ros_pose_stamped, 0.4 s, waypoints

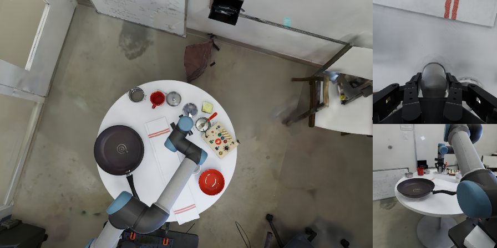R 836 -119 68, 0 0 -100, 70 71 0, 40. Camera 777 -140 1508, 5 1 -100, 28 -96 0
pose: {position: {x: 0.8363, y: -0.1195, z: 0.0676}, orientation: {x: 0.380, y: 0.925, z: 0.000, w: 0.001}}
gripper: {position: 0.0398}

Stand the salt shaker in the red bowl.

pose: {position: {x: 0.7816, y: -0.1530, z: 0.1710}, orientation: {x: 0.381, y: 0.925, z: 0.000, w: 0.000}}
gripper: {position: 0.0000}
